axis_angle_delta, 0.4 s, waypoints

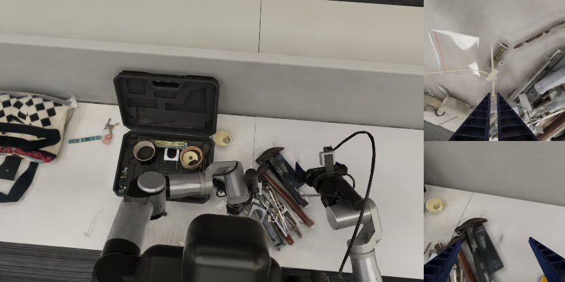R 427 -319 204, 75 22 -62, 26 -97 -3, 103. L 277 -107 26, -10 -15 -98, 83 -55 0, 11. Camera 49 2 1355, 35 2 -94, 8 -100 1

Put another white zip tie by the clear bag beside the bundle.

left position: -0.1 0.0 -1.5; rotation: 0.77 -0.43 -0.48 0.8; gripper: 1.2
